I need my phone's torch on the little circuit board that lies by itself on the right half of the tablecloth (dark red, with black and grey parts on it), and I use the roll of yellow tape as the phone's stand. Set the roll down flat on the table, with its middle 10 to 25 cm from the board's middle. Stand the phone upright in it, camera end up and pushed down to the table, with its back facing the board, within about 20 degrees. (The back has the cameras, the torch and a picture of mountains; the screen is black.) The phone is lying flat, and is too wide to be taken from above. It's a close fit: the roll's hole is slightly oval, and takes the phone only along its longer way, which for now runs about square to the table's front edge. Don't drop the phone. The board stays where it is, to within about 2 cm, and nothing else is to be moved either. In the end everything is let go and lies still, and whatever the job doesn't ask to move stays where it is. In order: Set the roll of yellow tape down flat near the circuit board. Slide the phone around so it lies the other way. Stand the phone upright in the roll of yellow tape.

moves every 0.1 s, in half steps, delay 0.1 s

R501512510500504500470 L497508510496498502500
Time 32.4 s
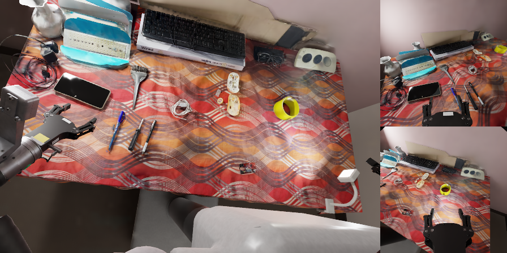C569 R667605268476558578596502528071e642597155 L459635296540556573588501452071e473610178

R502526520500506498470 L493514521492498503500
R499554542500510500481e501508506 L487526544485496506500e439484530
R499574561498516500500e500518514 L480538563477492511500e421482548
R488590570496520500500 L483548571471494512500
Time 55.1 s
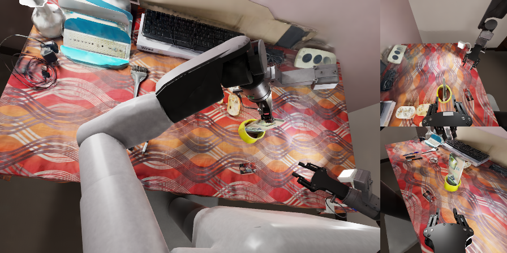C569 R633646262439557555567500575040e677531209 L593619301571571495491502400038e481606272

hold
hold
hold
hold
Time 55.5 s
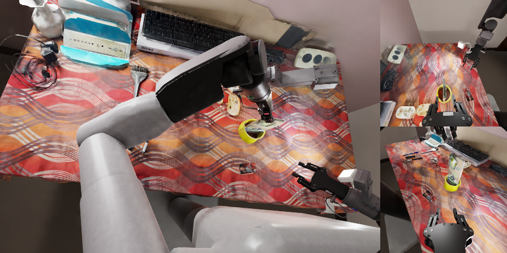C569 R633646262439557555567500575040e677531209 L593619301571571495491502400038e481606272

done
